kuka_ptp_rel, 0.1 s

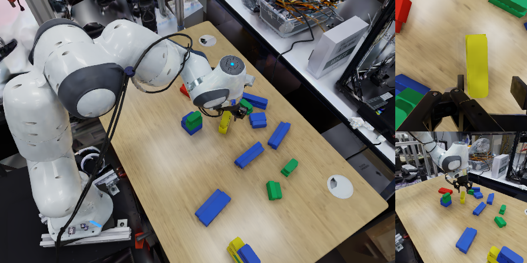R joints 5 15 7 -127 13 151 134, 576 137 93, 13 16 -98, 73 -69 -1, 60. Camera 244 -407 978, 19 50 -85, 94 -35 0

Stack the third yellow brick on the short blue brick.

PTP_REL {A1 -0.13, A2 0.04, A3 0.19, A4 -0.13, A5 0.54, A6 0.37, A7 -0.71}
GRIP(59.7)
